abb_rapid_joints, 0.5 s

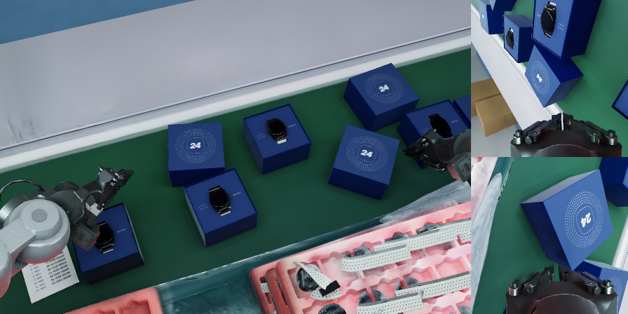R joints 46 18 -126 63 -3 29 -6, 543 -606 69, 56 13 -82, 75 35 56, 10. L joints -16 -54 72 -85 23 4 19, 643 -3 142, 56 -56 -62, -26 59 -76, 4. Camera 99 -49 1036, 49 -16 -86, -32 -95 0
T_ROB_R: MoveAbsJ [46.4,17.7,-125.7,62.6,-2.7,28.9,-6.2], vmax, fine, tool0;
T_ROB_R: g_MoveTo 9.9;
T_ROB_L: MoveAbsJ [-16.1,-54.1,72.5,-85.4,23.3,3.9,18.7], vmax, fine, tool0;
T_ROB_L: g_MoveTo 4.2;

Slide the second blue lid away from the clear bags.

T_ROB_R: MoveAbsJ [42.5,22.0,-124.3,60.8,0.9,27.8,-5.5], vmax, fine, tool0;
T_ROB_R: g_MoveTo 9.5;
T_ROB_L: MoveAbsJ [-15.3,-63.7,73.2,-75.2,22.0,-5.5,19.0], vmax, fine, tool0;
